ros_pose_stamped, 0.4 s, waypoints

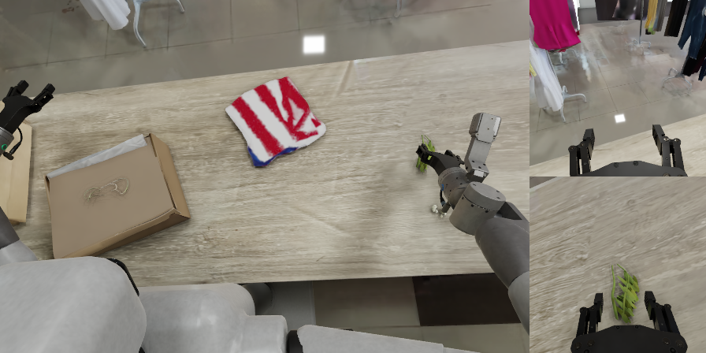R 377 -543 76, 66 -11 -74, -30 -95 -13, 53. L 563 412 226, 93 -25 -27, -25 -97 5, 72. Camera 124 -220 865, 26 11 -96, -3 -99 -12
right_pose: {position: {x: 0.3768, y: -0.5434, z: 0.0763}, orientation: {x: -0.918, y: 0.166, z: -0.361, w: 0.003}}
right_gripper: {position: 0.0534}
left_pose: {position: {x: 0.5626, y: 0.4120, z: 0.2261}, orientation: {x: 0.793, y: -0.085, z: 0.596, w: 0.093}}
left_gripper: {position: 0.0724}

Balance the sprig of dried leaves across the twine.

right_pose: {position: {x: 0.3903, y: -0.5457, z: 0.0316}, orientation: {x: -0.916, y: 0.169, z: -0.365, w: 0.003}}
right_gripper: {position: 0.0543}
left_pose: {position: {x: 0.5627, y: 0.4119, z: 0.2261}, orientation: {x: 0.793, y: -0.085, z: 0.597, w: 0.093}}
